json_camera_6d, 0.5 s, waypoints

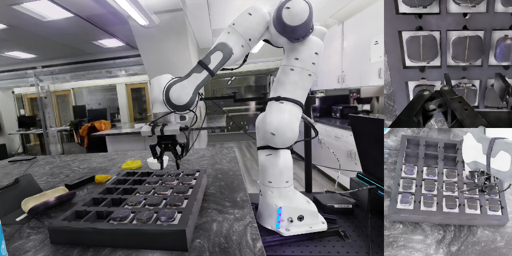R -85 152 818, 8 99 14, -98 5 20, 56. Camera 349, -8 -99 -13
{"arm": {"position": [-0.085, 0.152, 0.818], "rotation": [-0.186, 0.157, -0.970, -0.979, 0.054, 0.196], "gripper": 0.056}}

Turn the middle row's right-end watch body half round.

{"arm": {"position": [-0.070, 0.160, 0.860], "rotation": [-0.149, 0.142, -0.979, -0.985, 0.067, 0.160], "gripper": 0.056}}
